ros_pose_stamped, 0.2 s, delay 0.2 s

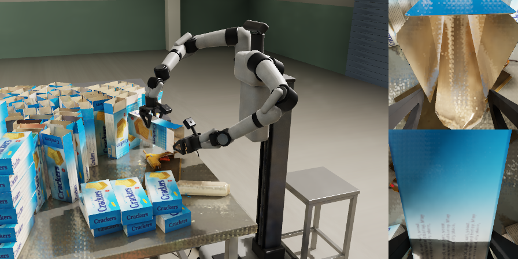R 476 -64 237, 0 0 -100, 86 50 0, 56. L 391 86 179, 46 -81 -36, -87 -49 0, 71. Camera 919 1697 871, -32 -88 -34, -94 35 0
right_pose: {position: {x: 0.4765, y: -0.0641, z: 0.2367}, orientation: {x: -0.498, y: -0.867, z: 0.001, w: 0.001}}
right_gripper: {position: 0.0561}
left_pose: {position: {x: 0.3908, y: 0.0863, z: 0.1791}, orientation: {x: 0.712, y: -0.414, z: 0.490, w: 0.286}}
left_gripper: {position: 0.0706}

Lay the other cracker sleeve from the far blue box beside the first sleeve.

right_pose: {position: {x: 0.4764, y: -0.0642, z: 0.2365}, orientation: {x: -0.498, y: -0.867, z: 0.001, w: 0.003}}
right_gripper: {position: 0.0501}
left_pose: {position: {x: 0.3895, y: 0.0865, z: 0.1785}, orientation: {x: 0.712, y: -0.414, z: 0.490, w: 0.286}}
left_gripper: {position: 0.0490}
